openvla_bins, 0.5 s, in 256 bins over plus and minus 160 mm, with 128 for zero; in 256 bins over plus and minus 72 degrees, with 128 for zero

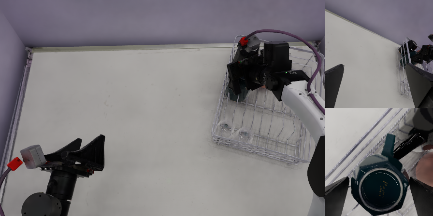R 264 -96 955, -31 -25 92, 90 -40 19, 88. L -186 81 711, 13 -91 40, 77 -16 -62, 88. Camera 929, -1 -44 -90

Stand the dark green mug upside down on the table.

128 127 127 128 128 128 255 128 128 128 128 128 128 255
